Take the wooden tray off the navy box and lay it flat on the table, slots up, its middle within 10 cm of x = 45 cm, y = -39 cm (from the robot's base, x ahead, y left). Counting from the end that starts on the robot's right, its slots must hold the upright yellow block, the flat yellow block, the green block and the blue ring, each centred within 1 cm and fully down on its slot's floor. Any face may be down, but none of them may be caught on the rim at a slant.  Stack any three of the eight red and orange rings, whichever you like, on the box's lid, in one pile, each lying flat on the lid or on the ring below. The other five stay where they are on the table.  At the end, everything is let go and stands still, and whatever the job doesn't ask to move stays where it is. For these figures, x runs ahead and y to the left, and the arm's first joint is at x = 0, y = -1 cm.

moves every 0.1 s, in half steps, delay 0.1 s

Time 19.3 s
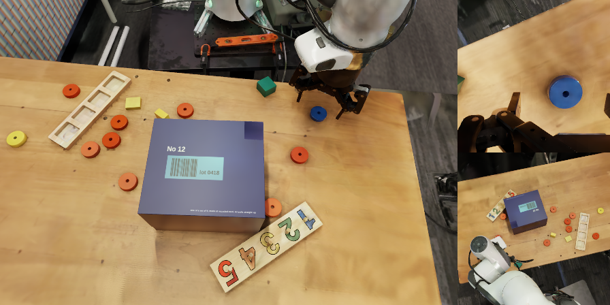C563 R553635343500600502588501452083e515500430

R511514490
R509510489
R509508489
R509508489
R507508491
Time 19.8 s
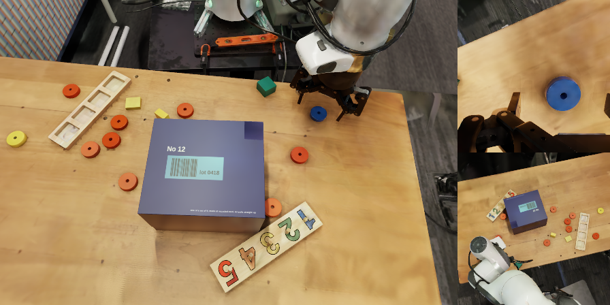C563 R554636342500600501587501451083e515501429

R506506494
R503504497
hold
hold
hold
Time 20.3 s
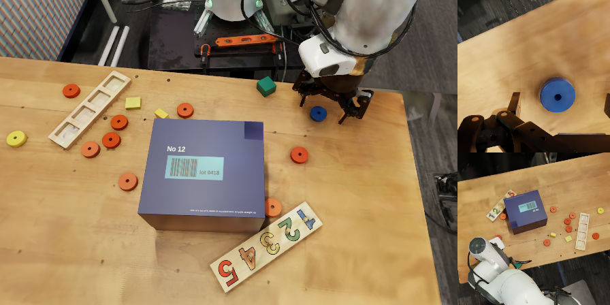C563 R554637341500600500587500451083e515501428

hold
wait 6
R495500504500498500488
R494500506500498500488
R494500506500498500460
R494500506500498500460
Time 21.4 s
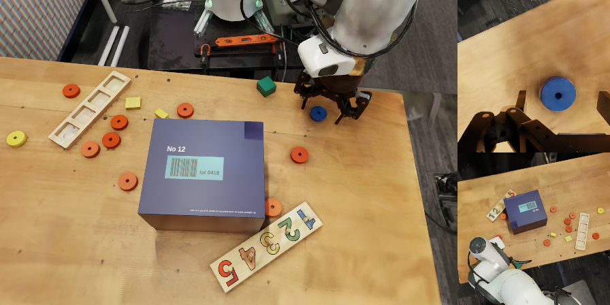C563 R554637341500600500587500450070e515501428

R496500508500498500460
R496500508500498500460
R496500508500498500460
R496500506498498501460
R498500505498498501464
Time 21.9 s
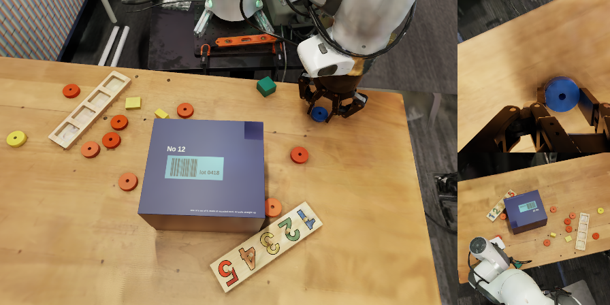C563 R554637341500600501587500451036e515501428

R498500505498498501464
R498500505500500500464
hold
hold
hold
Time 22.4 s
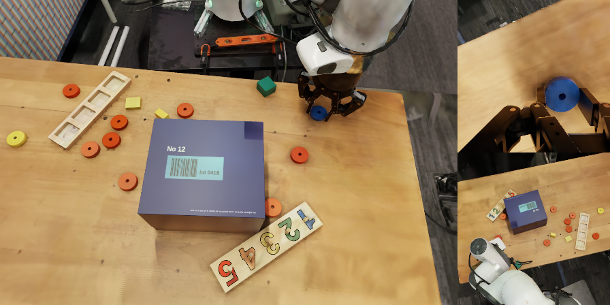C563 R554637342500600500587500451036e515501429

hold
R499488498
R499476498
R484456501
R466440505
R441438514
R424440520504500499490
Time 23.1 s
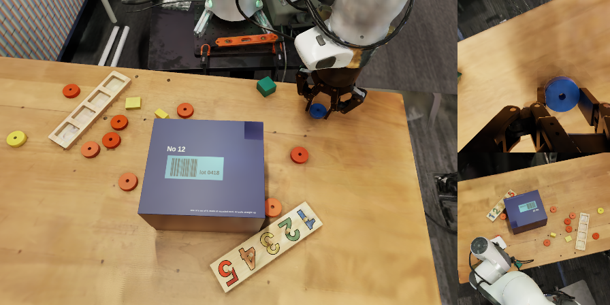C563 R550631341500600499587499451036e514499433

R414452526505500496490
R410462527505500496490
R410470527505502496490
R412476526505502496490
R414478526504500494490
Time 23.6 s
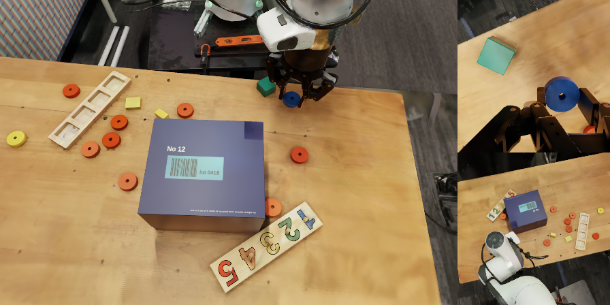C563 R535626344501600499587499451036e511497441

R414480526504500494490
R413482524504500494490
R413482524504500494490
R415484523504500494490
R415484523504500494490
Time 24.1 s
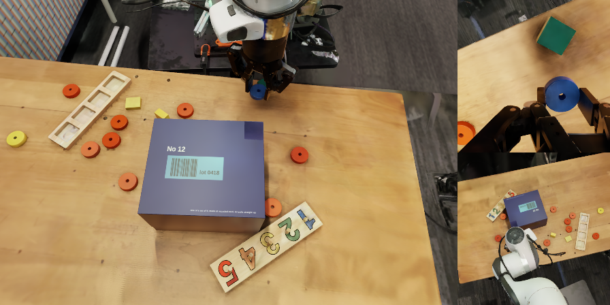C563 R515624347503600500588498452036e508495447

R417486522504500494490
R416486521504502492490
R416488521504502492490
R415488519504500492490
R415490519504500492490
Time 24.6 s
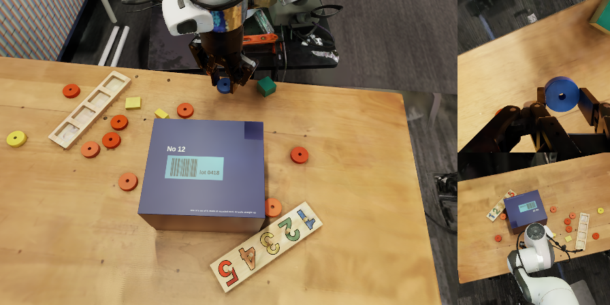C563 R498623350505600501587496452036e506495450

R417490518504500492490
R417490518504500492490
R417490516504500492490
R416490514504500492490
R415490512504500492490
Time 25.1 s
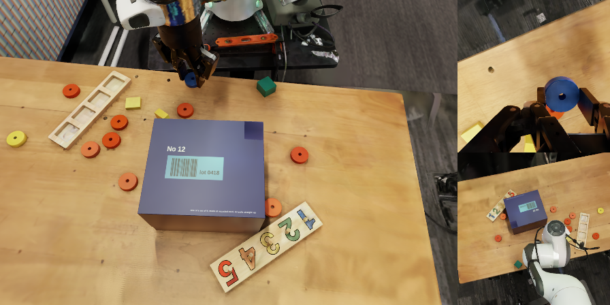C563 R481624355506600502588495452036e503495451

R416490508504500492490
R413492505504502492490
R411496501504502492490
R409500500504500492490
R408504498504500492490
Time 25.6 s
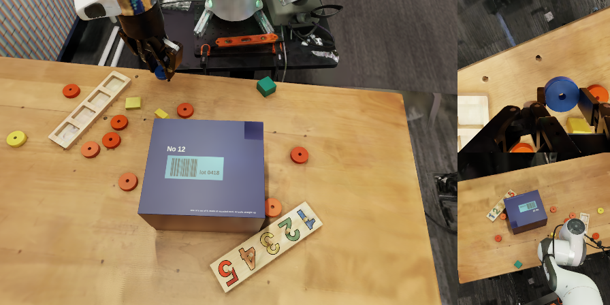C563 R465623359508600501587493452036e500495451

R406506497506500492490
R406510497506500494490
R406512497506500494490
R432510492504500494490
R437512490504500494490
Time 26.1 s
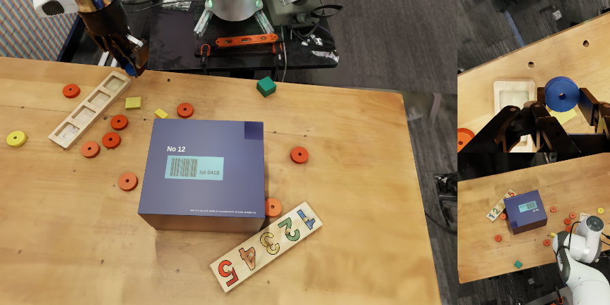C563 R450624361510600502587492452036e497496447

R444512490504500494490
R444512490504500494490
R454510489504502494490
R464516489504502494490
R475522488504502494490
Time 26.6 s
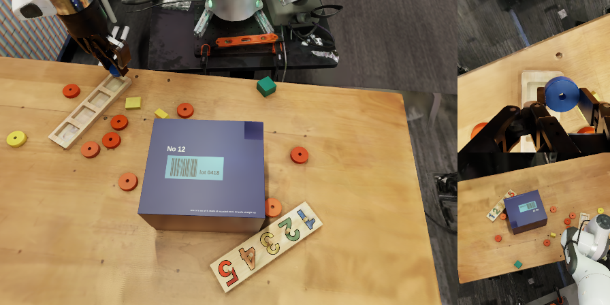C563 R441626362511599502587492452036e494497442

R480524486504500494490
R480524486
R480522484
R478522484
R478520484
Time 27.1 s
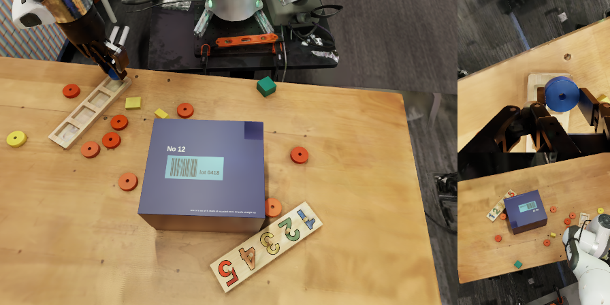C563 R440630363512599504588491452036e492498439

R477518483
R479512482
R481508481
R483506481
R483504481
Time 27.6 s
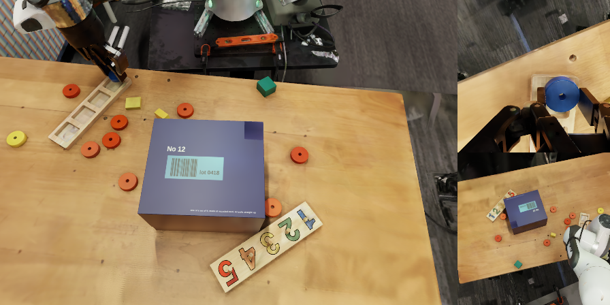C563 R439631363513599505588491452036e491499437

R483504481
R486506484
R490506489
R495504493
hold
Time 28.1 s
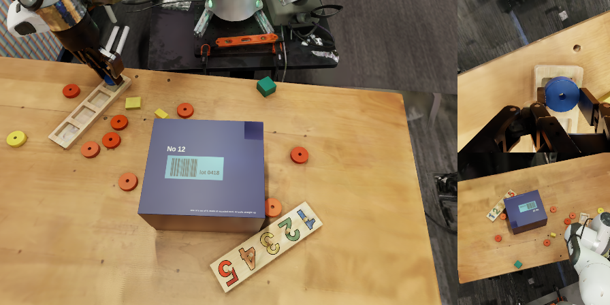C563 R436632361513599504587491452036e490500435

R504498499
R505496502
R507496502
R505496502
R505496502
R504496505
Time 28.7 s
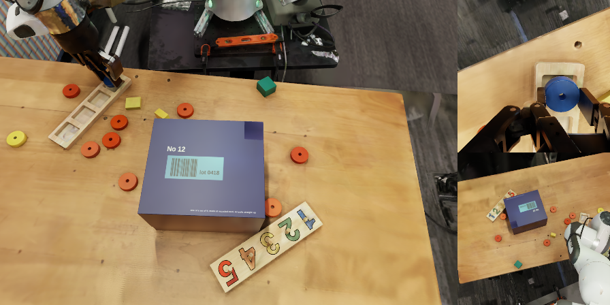C563 R436633360513599504587491452036e490500435

R504496505
R504496505
R505502502
R504508501
R504510501
R503512501
R503512501
R501512502
R500510500
R500510500
R497510499
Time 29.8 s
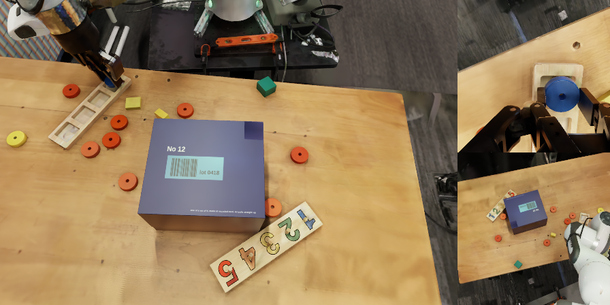C563 R437633361513599504587490452036e490500434

R495508498
R490506497
R487504494
R485502493
R484500491
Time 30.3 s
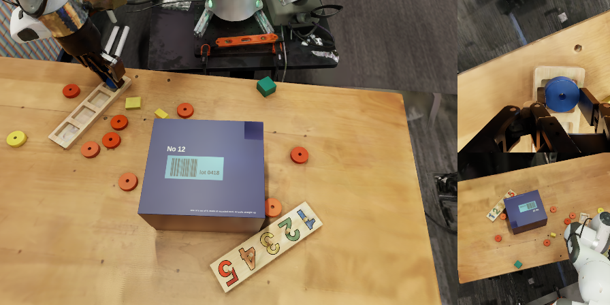C563 R437634361514599505587490452036e490500434

R484502491
R484502491
R485502493
R485502493
R485502493
R487502494
R490502495
R493502498
hold
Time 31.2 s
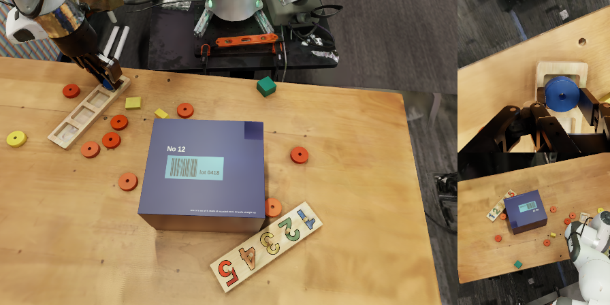C563 R435634360513599504587491452036e489501433

hold
hold
hold
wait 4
R503502501500502500517
R503502501500502500517
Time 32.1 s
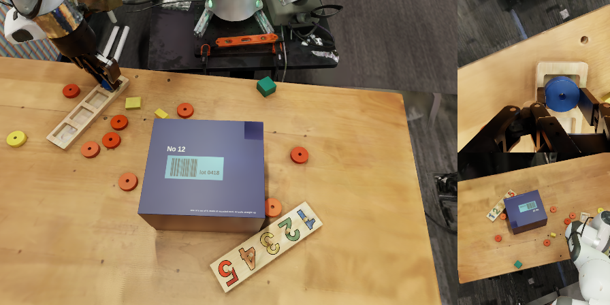C563 R435634360513599504587491452036e489501432

R503502501500502500517
R503500501500502500511
hold
R503494497
R503492497
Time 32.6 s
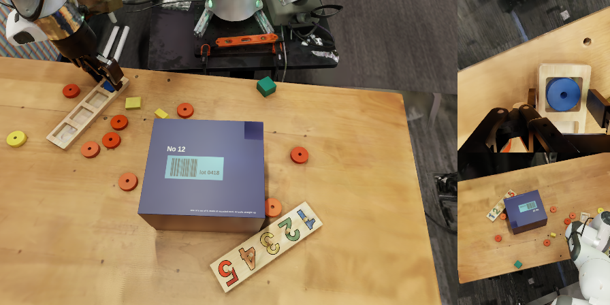C563 R434635360513599505587491451053e489501432

R503492497
R502492499
R502492499
R502492499
R503492501
R503484501
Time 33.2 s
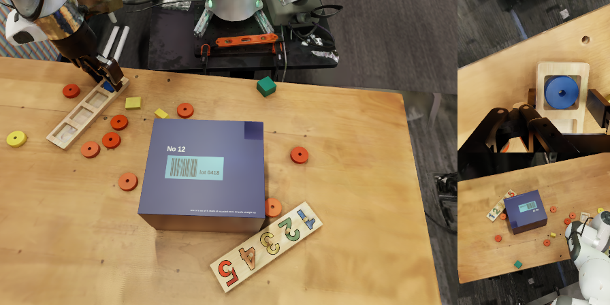C563 R435635360513599504587491451053e489501433

R505476502
R527464503500502500511
R549454506503506501511
R575458510503508501520
R594464514503510503511
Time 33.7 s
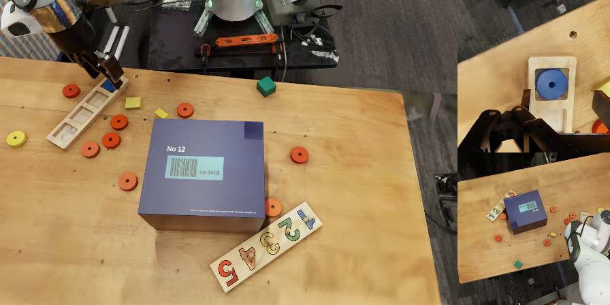C563 R438629357512599501585490448064e491499436

R601474518503510503519
R602482520504512505511
R598488521504512505508
R595492518503512508500
R593496517501512508500
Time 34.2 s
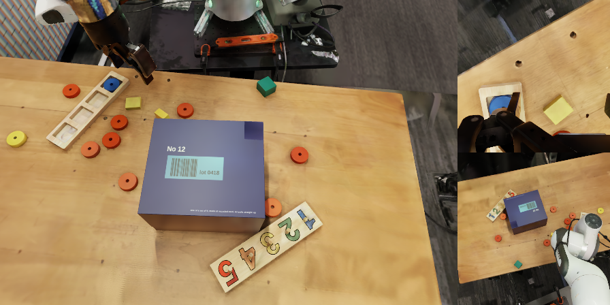C563 R457625358512599502580491441083e497496445

R592498515501512508500
R591498513501514508500
R591498513501514508500
R591500511501512508500
R591500511498512507500
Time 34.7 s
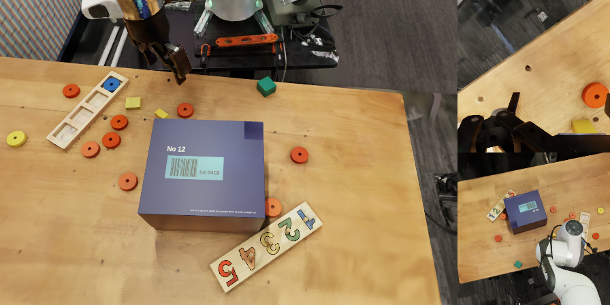C563 R474624358509600501575494434083e502495452

R591502511498512507500
R589502512501514508500
R589502512501514508500
R588502510501512508500
R587504508501512508500
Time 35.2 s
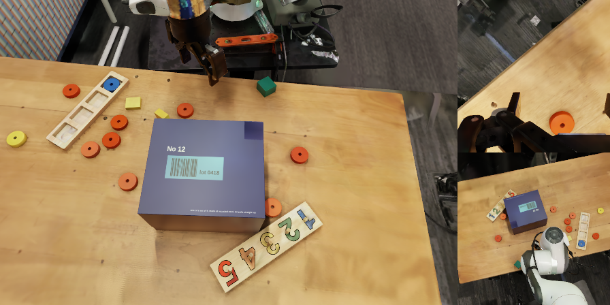C563 R492625358506600500568496427083e506494456

R587504508500512506500
R587506508500512506500
R587508508500512506500
R587510506500514506500
R587512506500514506500
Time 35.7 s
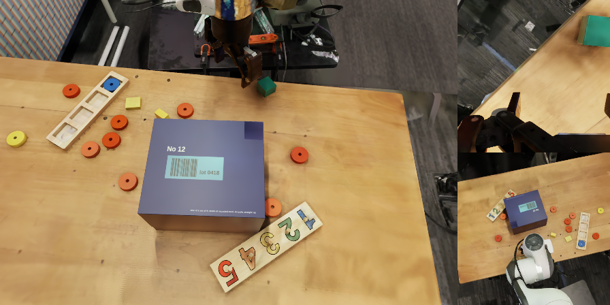C563 R507625358504600500562498422083e508494457

R561510504500510506500
R554514504500508506500
R546518503502506506500
R545520501502506506500
R536522500
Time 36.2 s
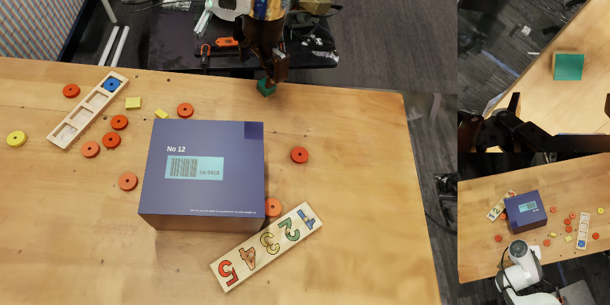C563 R521626359501600500555499417083e511494457

R527528499
R518532498
R514534497
R512534498
R512534498
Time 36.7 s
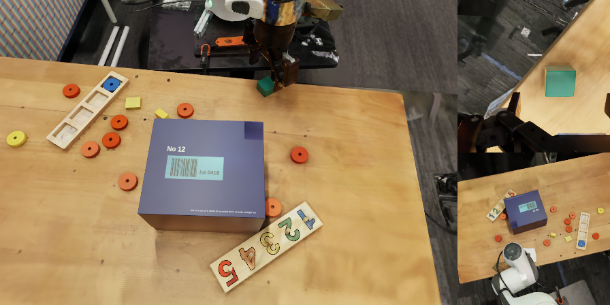C563 R524629359500600500554499416083e511494455

R513532500
R515532499
R513528500
R509522501
R506518500
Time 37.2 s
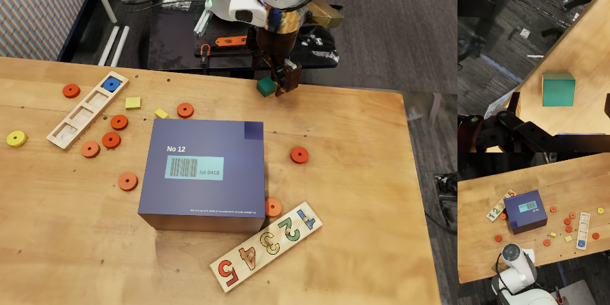C563 R526632359500600500554500416083e511495451

R504514501
R504512501
R504512501
R504510501
R502508499
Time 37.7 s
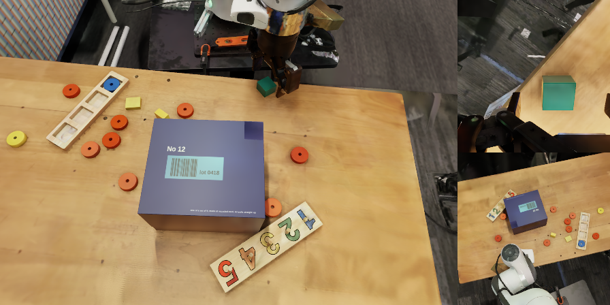C563 R526634359500600500555500416083e511495450

R499504498
hold
R497498497
R499496496
R499496496
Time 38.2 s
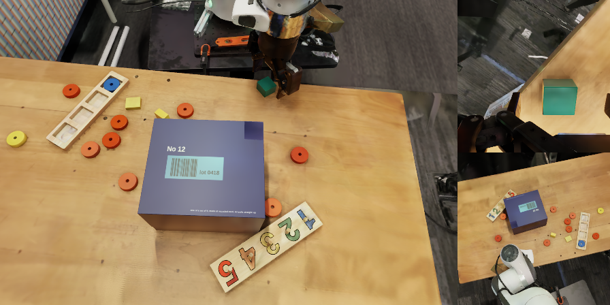C563 R526634359499600500555501417083e511495449

R501496497
hold
hold
hold
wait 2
R495502504500498500488
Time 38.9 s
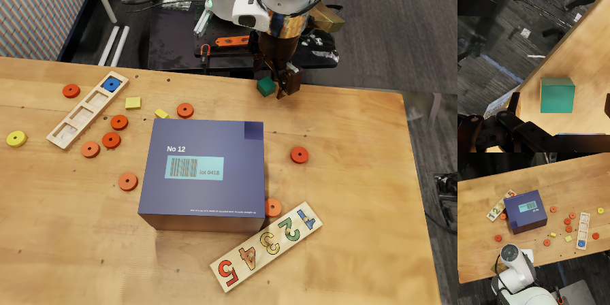C563 R526634359500600500555500417083e511495449

R492504507500496500488
R492504507500496500460
R494504508500496500460
R494504508500496500460
R496504508500496500460
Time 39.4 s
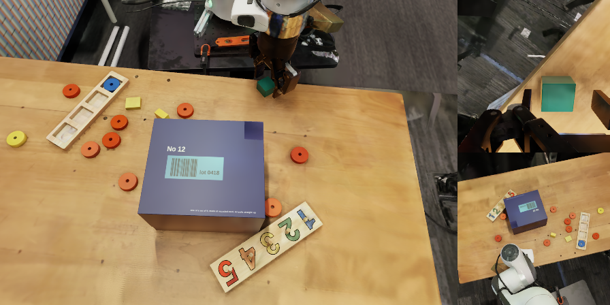C563 R526634358500600500555500416053e511495449

R496504508500496500460
R496504508500496500460
R496504508500496500464
R496504508500498500467
R496504508500498500467
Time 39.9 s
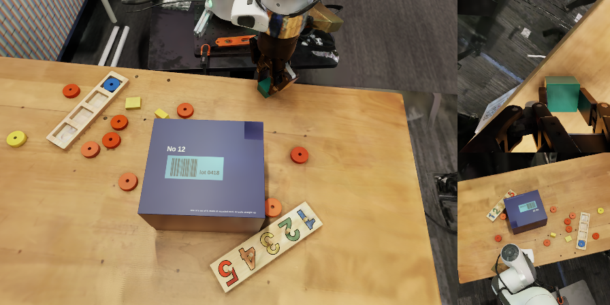C563 R526634359500600500556500417033e511495449

R496504508500500500467
R496504508
R496504508
R496504506
R498504505
